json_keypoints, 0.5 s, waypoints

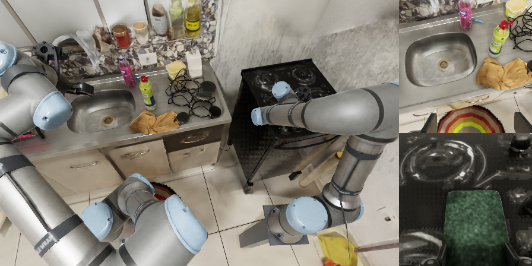R 570 -566 108, 17 -65 -74, -97 -26 0, 65. L 369 415 490, 48 1 -88, -1 -100 -2, 87. Camera -128 30 1039, 52 -3 -85, -3 -100 2
{"right": {"points": [549.9, -488.1, 197.3, 611.4, -554.7, 107.8, 528.8, -576.5, 108.1]}, "left": {"points": [311.4, 413.3, 594.9, 368.2, 361.0, 488.5, 369.6, 468.4, 490.7]}}

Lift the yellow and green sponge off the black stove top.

{"right": {"points": [544.3, -476.4, 254.9, 591.6, -544.6, 165.4, 549.7, -559.6, 165.7]}}
